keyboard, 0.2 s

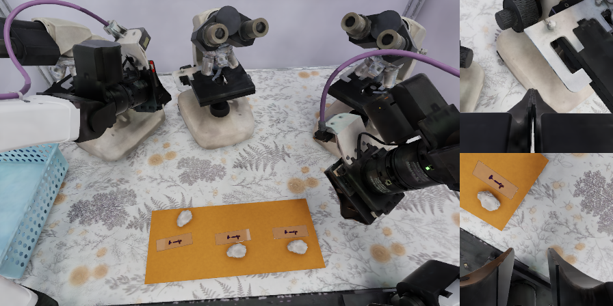R 207 427 216, -26 91 33, 76 -2 65, 39. L -153 408 489, 36 38 85, 93 -23 -29, 0. Camera 571, -1 79 61, 100 1 0

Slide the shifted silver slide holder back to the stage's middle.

R> r1
